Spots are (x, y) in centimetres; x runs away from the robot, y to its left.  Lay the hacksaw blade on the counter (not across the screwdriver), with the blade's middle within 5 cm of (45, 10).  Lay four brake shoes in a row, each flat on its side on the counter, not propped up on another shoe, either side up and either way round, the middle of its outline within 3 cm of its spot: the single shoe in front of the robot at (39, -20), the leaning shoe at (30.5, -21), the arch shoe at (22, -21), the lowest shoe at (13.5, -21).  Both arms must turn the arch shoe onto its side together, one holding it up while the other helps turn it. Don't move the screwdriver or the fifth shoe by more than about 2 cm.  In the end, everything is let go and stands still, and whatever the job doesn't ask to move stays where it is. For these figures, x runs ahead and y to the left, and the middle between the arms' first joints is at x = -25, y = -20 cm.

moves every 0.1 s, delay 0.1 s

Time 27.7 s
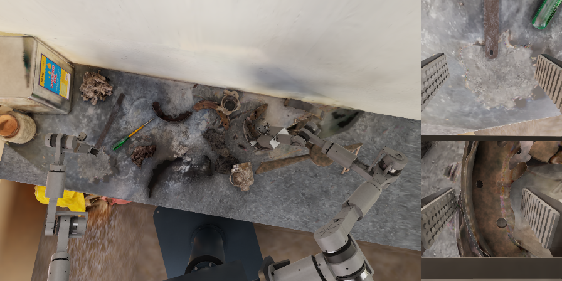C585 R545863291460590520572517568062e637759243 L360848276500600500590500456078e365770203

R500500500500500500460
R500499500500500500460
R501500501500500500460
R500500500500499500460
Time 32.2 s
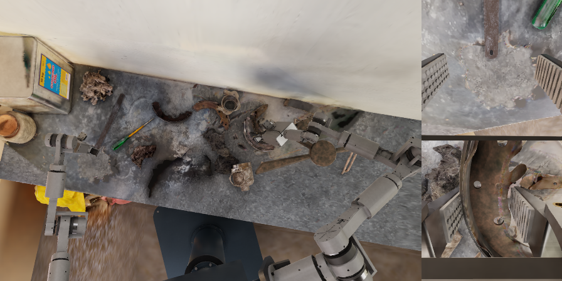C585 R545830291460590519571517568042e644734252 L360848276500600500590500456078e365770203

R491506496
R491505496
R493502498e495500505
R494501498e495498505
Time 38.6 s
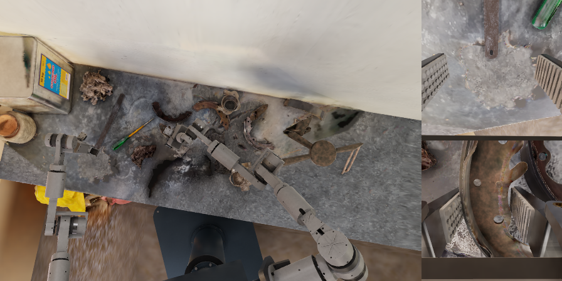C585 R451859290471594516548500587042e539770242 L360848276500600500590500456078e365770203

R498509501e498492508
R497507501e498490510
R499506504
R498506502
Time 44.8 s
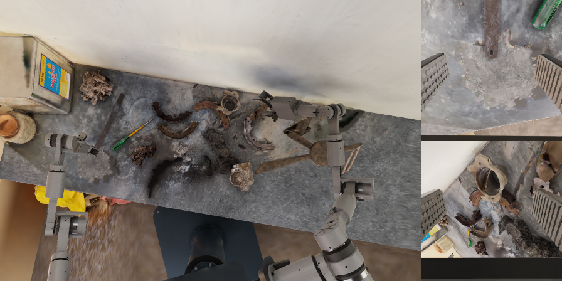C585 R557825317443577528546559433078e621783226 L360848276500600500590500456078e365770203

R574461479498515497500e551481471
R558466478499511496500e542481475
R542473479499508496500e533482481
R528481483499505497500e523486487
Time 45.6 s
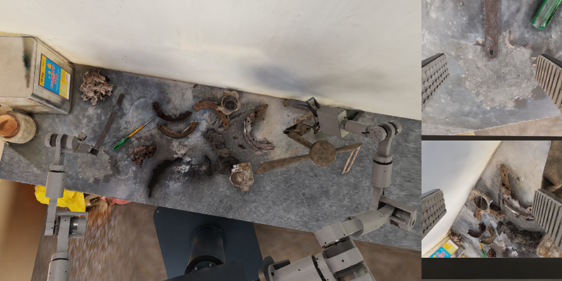C585 R586807305454581536535554423078e643774213 L360848276500600500590500456078e365770203

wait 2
R509508505498507501500e500501496
R535529514491523505500e500504488
R566554516484538509500e500506480
R585571508481546510500e501506475
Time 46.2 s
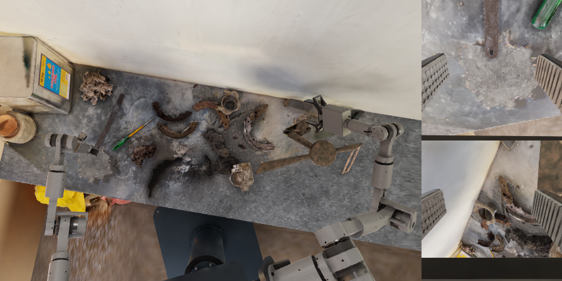C585 R600818310459582540504545411078e643775209 L360848276500600500590500456078e365770203

R583572494482543508500e501505476
R558551488488528504500e500503484
R523521493495511501500e500502493
R504504498
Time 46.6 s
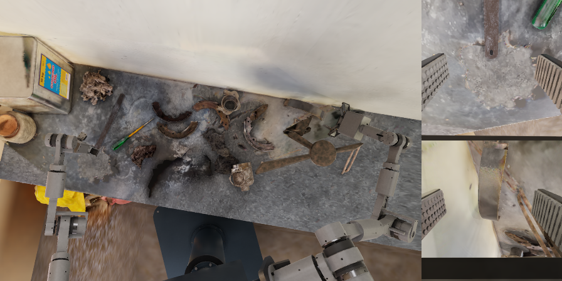C585 R625841307471587539462527412078e643776202 L360848276500600500590500456078e365770203

hold
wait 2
R500503502
R499505503
R497509504500499500494
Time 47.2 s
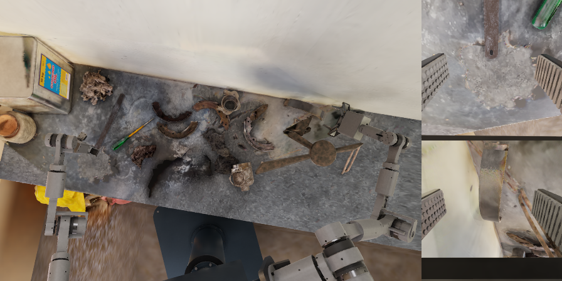C585 R625841308471587539462527412078e643777203 L360848276500600500590500456078e365770203

R497512505500499500494
R497512505500499500491
R496512506
R496512506500500500495
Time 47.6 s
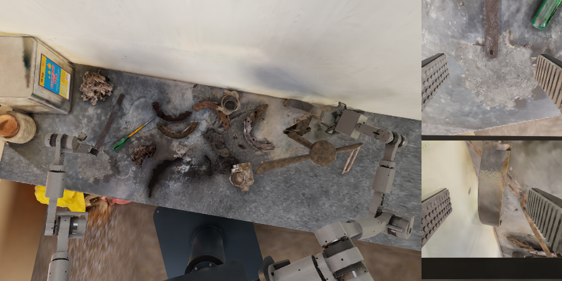C585 R624846310471587539463528411069e641778205 L360848276500600500590500456078e365770203

R496513505
R497513505500499501495
R497512505
R496512505
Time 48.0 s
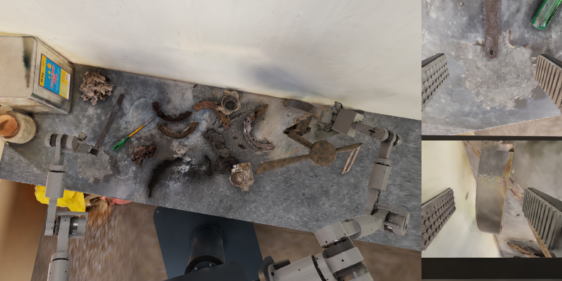C585 R622851312470587539464527411065e638779207 L360848276500600500590500456078e365770203

R495513504
R496513503
R496512502
R496510502
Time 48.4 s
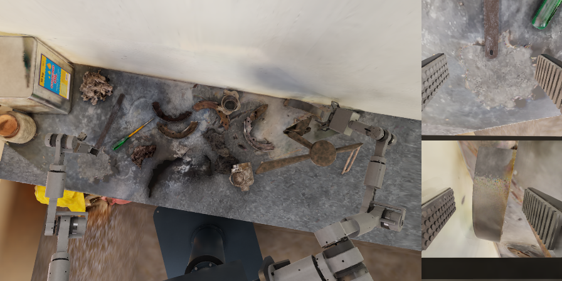C585 R621856314470587539464527411064e636781209 L360848276500600500590500456078e365770203

R496509501
R497509502
R497509501
R498506501
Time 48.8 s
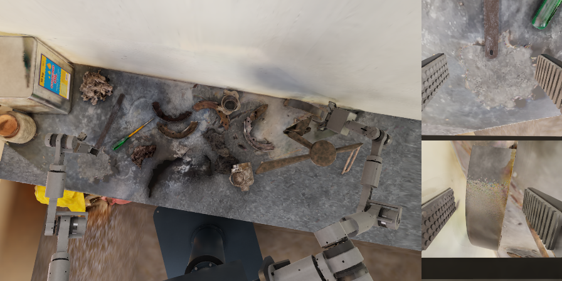C585 R619860314470587539463527411064e634782210 L360848276500600500590500456078e365770203

R498505501
R498503498500500500491
R498501495500500500491
R498501494500500500486
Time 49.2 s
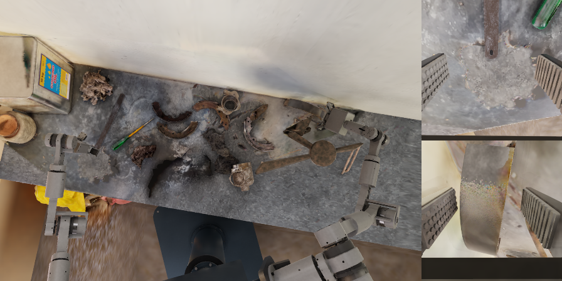C585 R618861314469587539464528411053e633782209 L360848276500600500590500456078e365770203

R498501494500500500494
R499500496500500500460
R500500499500500500460
R500500500500500500461
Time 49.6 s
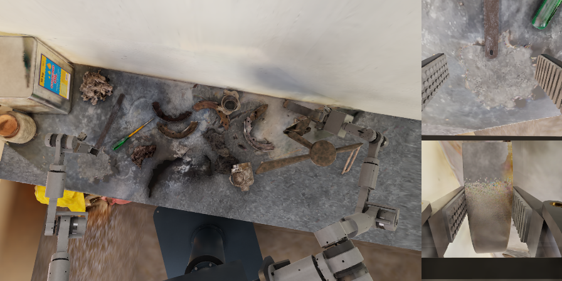C585 R617862312469587539464527411039e633783208 L360848276500600500590500456078e365770203

R500500500500500500461
R500500500500500500461
R501497500
R502495499
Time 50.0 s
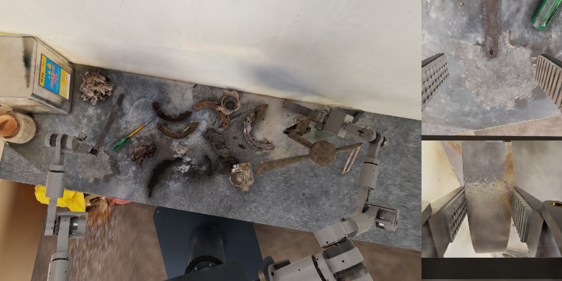C585 R618862312469587539464527411039e633783208 L360848276500600500590500456078e365770203

R504491499
R504487499
R503491499
R503491500
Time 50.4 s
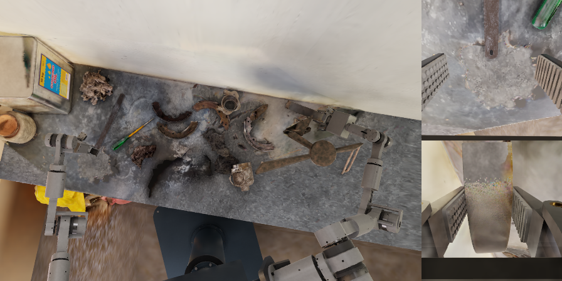C585 R620858311470587538464527411039e636781207 L360848276500600500590500456078e365770203

R504489499
R504491499
R504491499
R504488499
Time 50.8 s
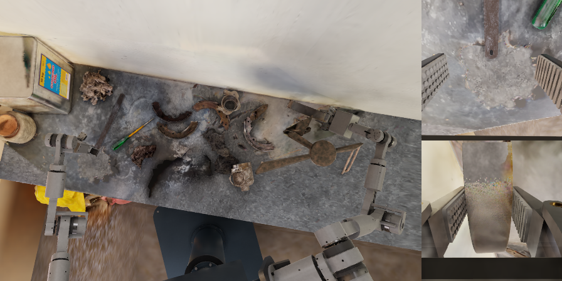C585 R621855310470587538464526411039e637780206 L360848276500600500590500456078e365770203

R503491500
R502494500
R502494499
R501496500
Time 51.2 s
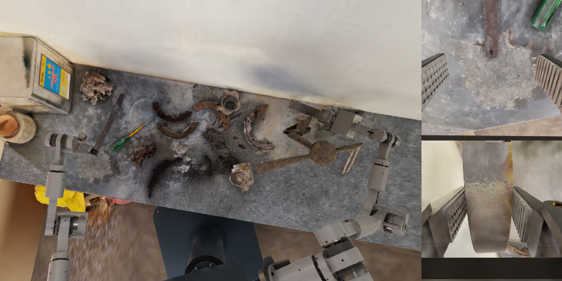C585 R622851310470587538464527411039e639779206 L360848276500600500590500456078e365770203

hold
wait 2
R497490503501499500490e503497500
R487465510506493500490e511491501
R471437514512486501490e520482501
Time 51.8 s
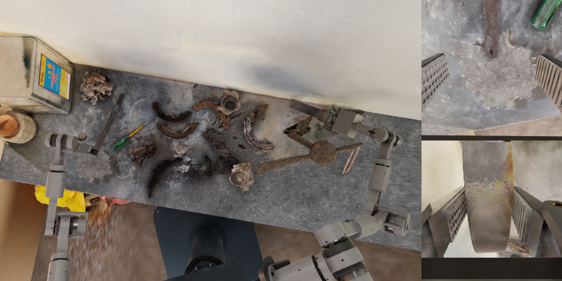C585 R620845312468586540467530410039e642776206 L360848276500600500590500456078e365770203

R455418508514480502490e527475501
R441414492514474501490e529470503
R433422475512472501490e528468503
R435438461508473500490e524469504
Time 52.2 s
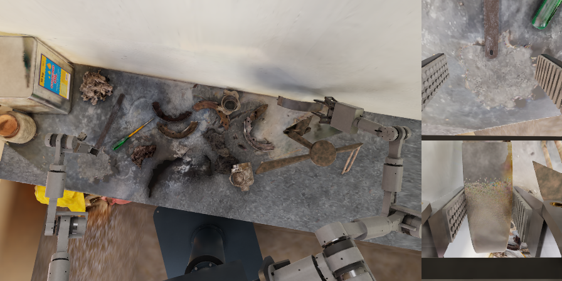C585 R595809311450575542497548412039e651767207 L360848276500600500590500456078e365770203

R448457458505477499490e518474505
R469477470502485499490e511484503
R489492488500494500490e504493502
R499499499
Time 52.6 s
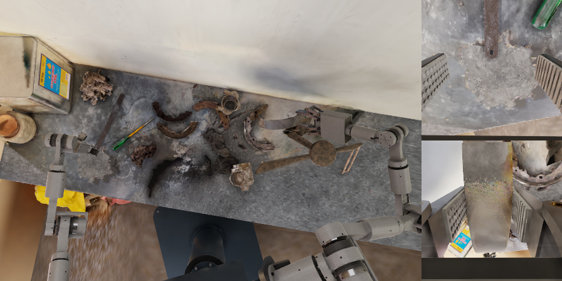C585 R581797298442574533518551416039e657759208 L360848276500600500590500456078e365770203

hold
hold
hold
R497501500e497503501
R489505501500499500490e490512507
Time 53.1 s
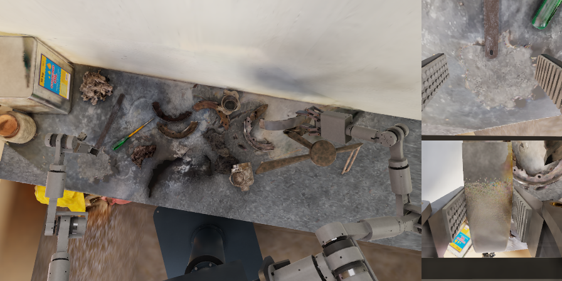C585 R581798298442574533518551416039e655761210 L360848276500600500590500456078e365770203

R478509502498497500490e479522516
R465511503497495500490e467530526
R451510504497493500490e456533534
R440506503498491499490e446533540
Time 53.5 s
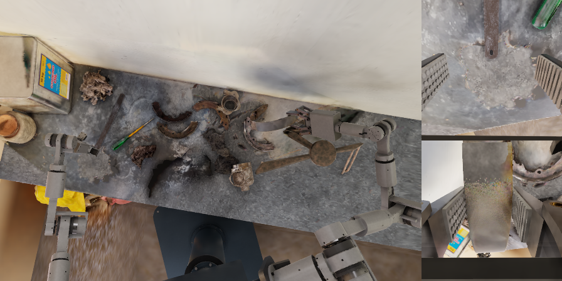C585 R568804299441577525524546415039e643770219 L360848276500600500590500456078e365770203

R431500501498490499490e438528544
R427494499498489499490e432521546
R427488497499488498490e431513545
R432483496500488497490e434504541
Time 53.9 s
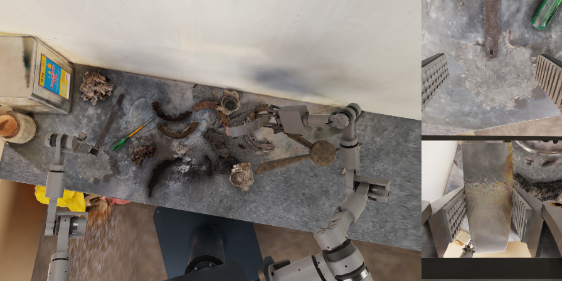C585 R536803298442581511542541419039e616779237 L360848276500600500590500456078e365770203

R442480493501490498490e442499534
R457482494501492498490e455496524
R474489496501495498490e472496515
R489494499e489498506
